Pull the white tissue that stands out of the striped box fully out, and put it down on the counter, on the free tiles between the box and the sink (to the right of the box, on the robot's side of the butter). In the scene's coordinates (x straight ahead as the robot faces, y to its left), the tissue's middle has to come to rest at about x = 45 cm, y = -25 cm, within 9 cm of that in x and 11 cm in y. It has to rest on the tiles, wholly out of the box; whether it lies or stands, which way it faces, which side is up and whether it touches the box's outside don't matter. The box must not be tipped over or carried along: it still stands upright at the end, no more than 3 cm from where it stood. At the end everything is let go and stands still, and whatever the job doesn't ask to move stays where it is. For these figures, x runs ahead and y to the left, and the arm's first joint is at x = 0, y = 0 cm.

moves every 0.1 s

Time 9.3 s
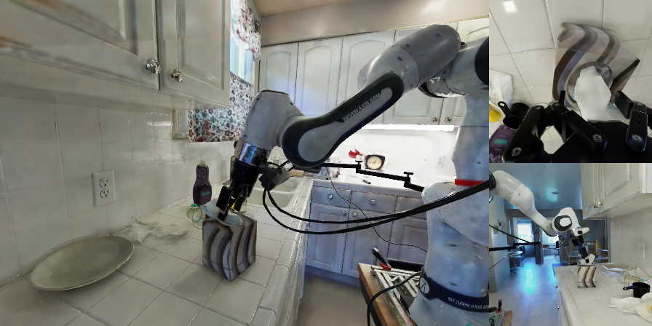C509 R488560388469594516452499412068e621462369

R500499499500500500460
R500499500500500500460
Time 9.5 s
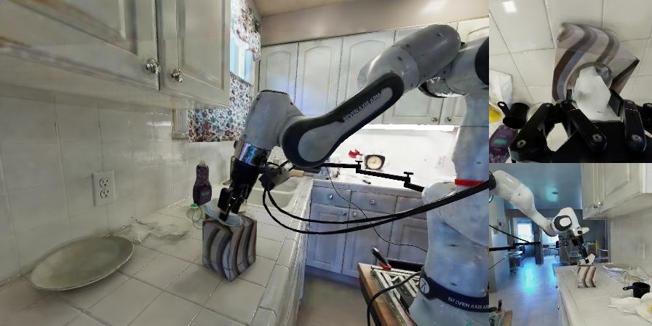C509 R488560388469594516452499412050e621462369

R501499500500500500460
R501499500500500500460
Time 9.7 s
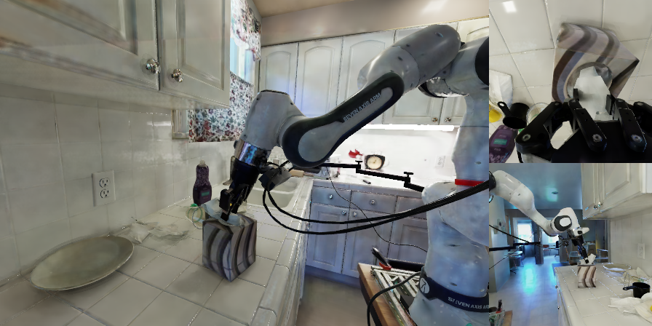C509 R488560388469594516452499412032e621462369

R501499500500500500463
R501499500500500500472
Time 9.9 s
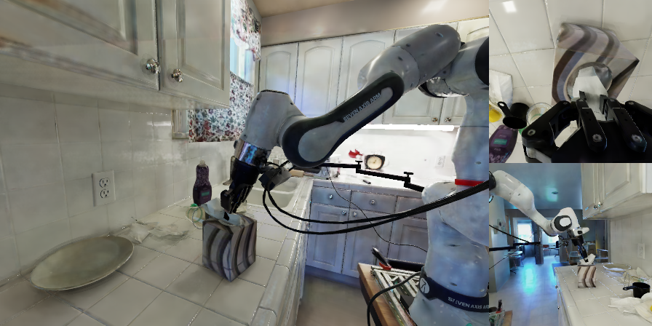C509 R488560388469594516452499412015e621462369

R501499500500500500481
R501499500500500500490
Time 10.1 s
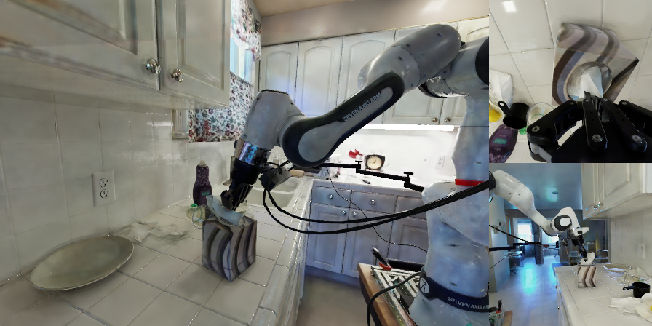C509 R488559388469594516452499412004e621462369

hold
hold
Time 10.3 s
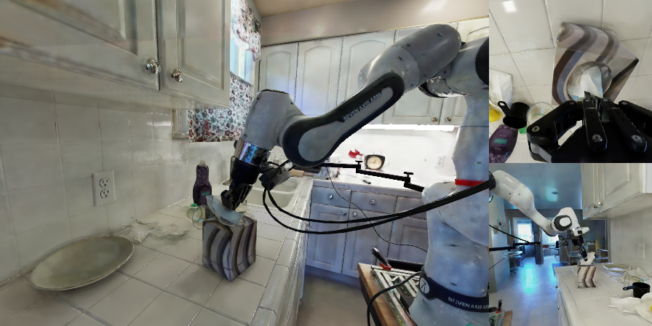C509 R488559388469594516452499412004e621462369

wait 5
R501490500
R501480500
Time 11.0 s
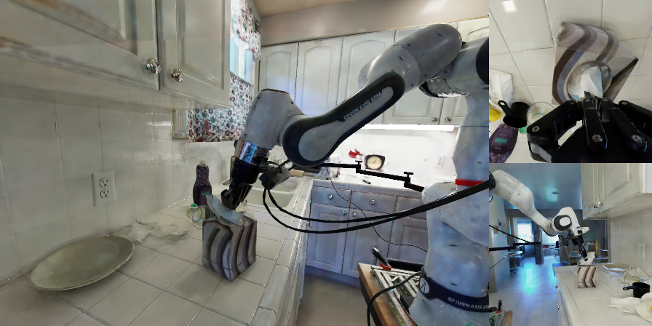C509 R488559388469594516452499412004e621462369

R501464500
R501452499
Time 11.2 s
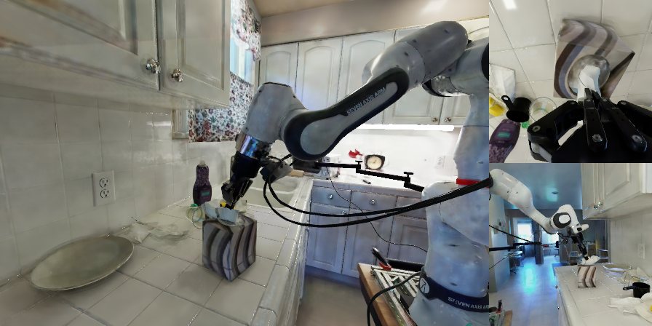C509 R488555388468593517452499412002e623462368

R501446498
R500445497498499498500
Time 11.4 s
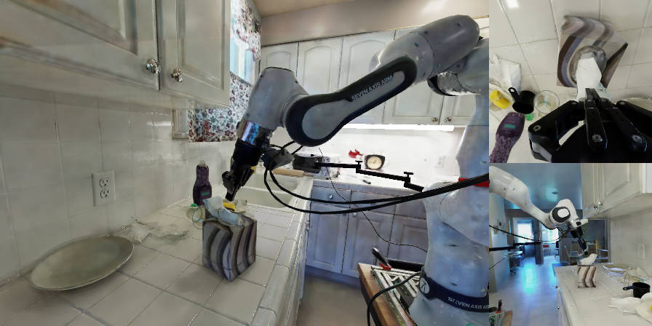C509 R489545389468593519451500413000e626461367

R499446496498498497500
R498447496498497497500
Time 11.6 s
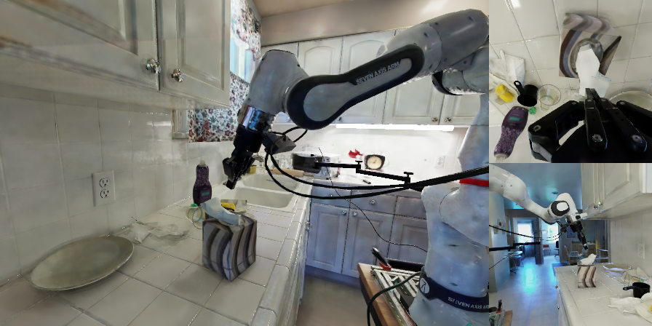C509 R489536389468593519450501413000e628461366

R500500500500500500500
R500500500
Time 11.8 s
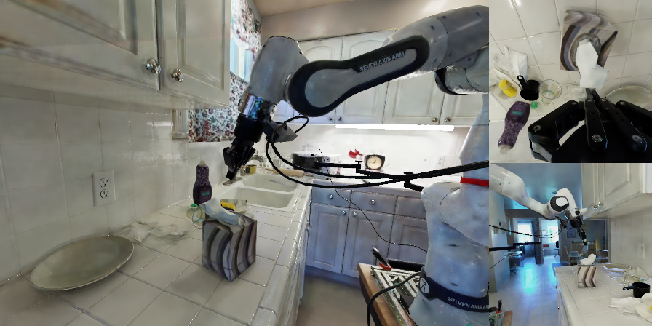C509 R489532389468592520450501413000e630461366

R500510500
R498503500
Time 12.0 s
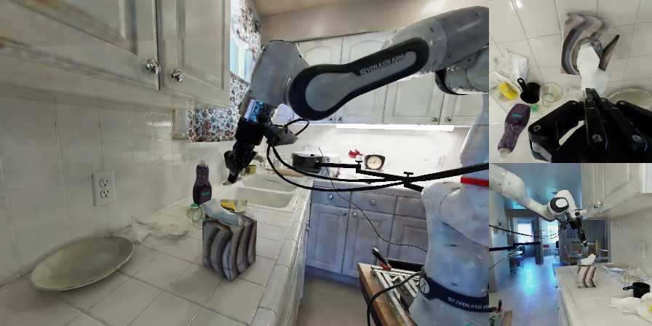C509 R490534389468593520450501413000e630461366

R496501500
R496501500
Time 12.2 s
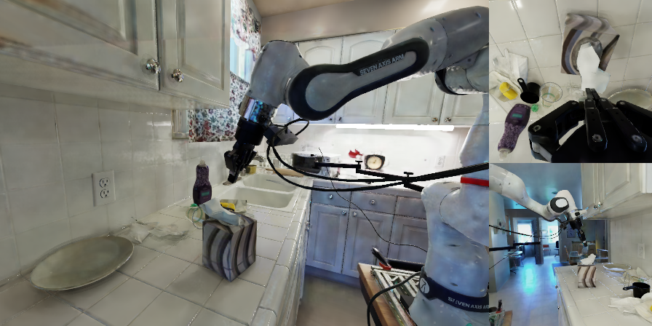C509 R490534389468593520450501413000e630461366

R497509498499499500540
R498517497499499500540
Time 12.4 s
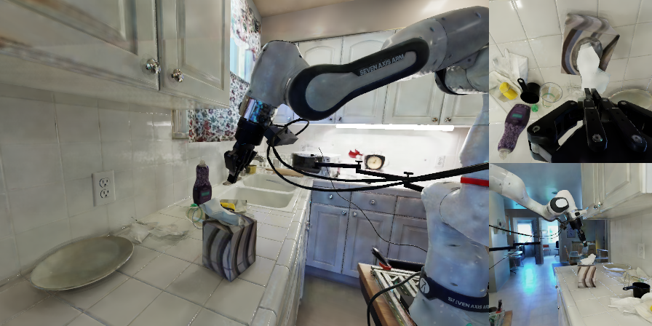C509 R490534389468593520450501413007e630461366

R499525495498498499540
R499531494498498499540
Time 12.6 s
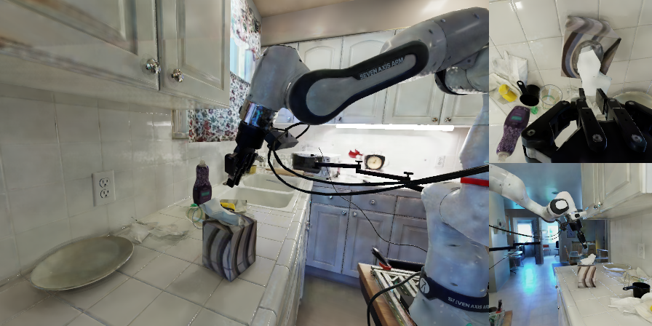C509 R491537389469593519450502413024e629461366

R498533493498497499540
R497534492497497499540
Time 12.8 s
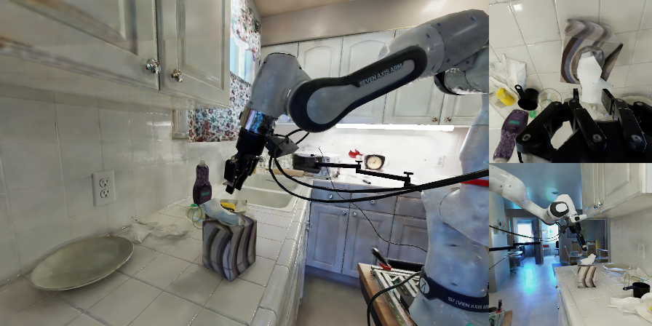C509 R491542388470593519451502413041e629461366

R495534494497497500540
R493535495497498500539
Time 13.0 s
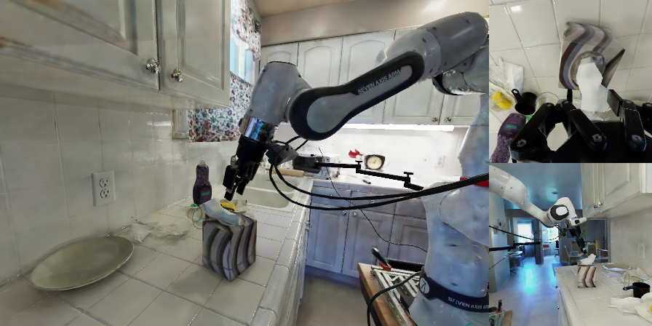C509 R491546388470594518452501412057e628461367

R491534497498498500531
R489531499498499500523
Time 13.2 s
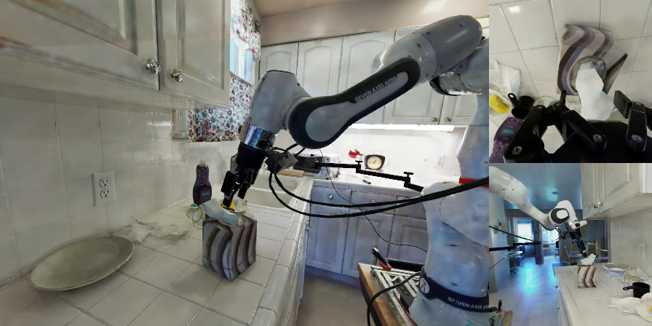C509 R491551387470594517452501412074e626461367

R489526500499499500514
R489521502499499500506
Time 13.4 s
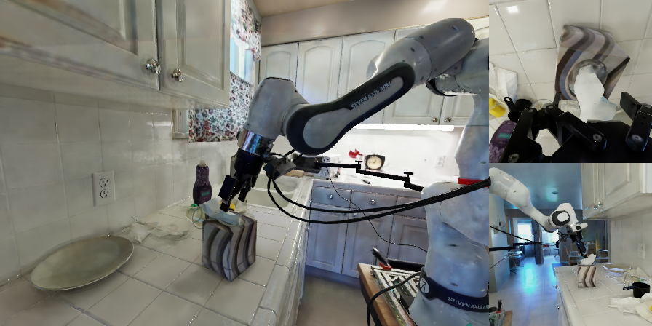C509 R490554387470594516453500412084e624461368

R490518503
R490515503
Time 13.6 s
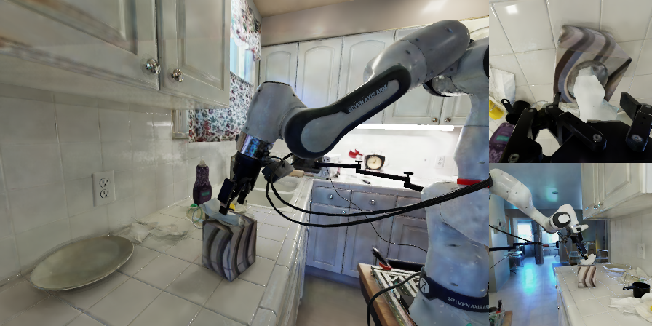C509 R490556387470594516453500412084e623462368

R491514504
R491514504
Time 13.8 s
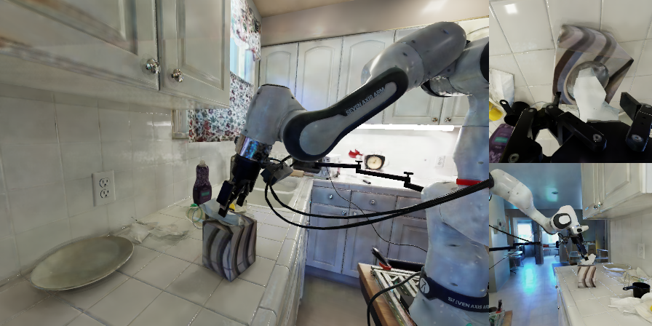C509 R489557387470594516453500412084e622462369

R491514504
R492513504
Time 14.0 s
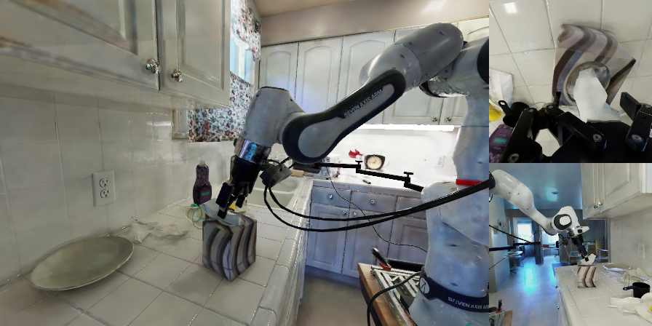C509 R489559387470594515453500412084e621462369

R493510503
R494508503
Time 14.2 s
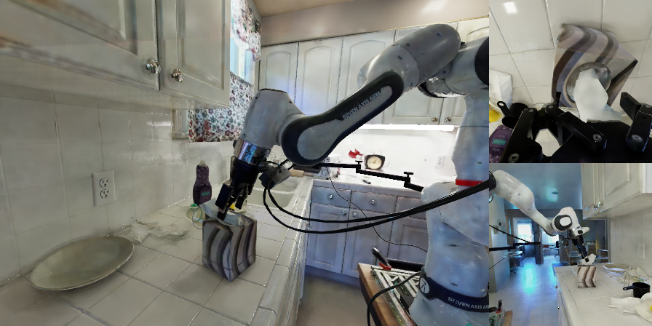C509 R488559388470594515453500412084e620462369

R494506503
R495505503
R495505503
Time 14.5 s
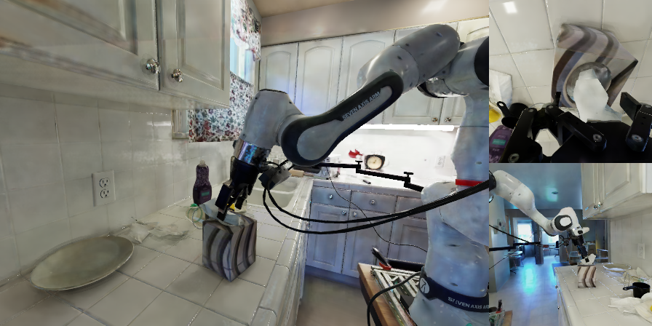C509 R488560388470594515453500412084e620462369

R495505503
R495505502
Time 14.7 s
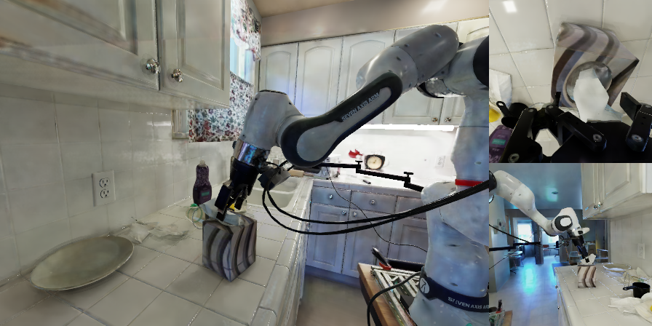C509 R488560388470594516453500412084e620462369

R497504502
R498501501
